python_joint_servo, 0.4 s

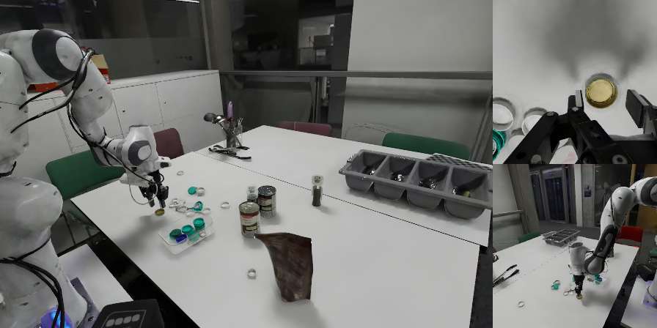R joints 34 22 -2 -134 2 156 10, 431 263 46, -2 -2 -100, -36 93 -1, 50. Camera 29 -668 628, 65 64 -41, 68 -73 -6
arm.servo_j([0.592, 0.383, -0.035, -2.343, 0.031, 2.716, 0.174])
arm.gripper.move(0.050)

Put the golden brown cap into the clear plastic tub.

arm.servo_j([0.588, 0.456, -0.028, -2.326, 0.040, 2.791, 0.169])
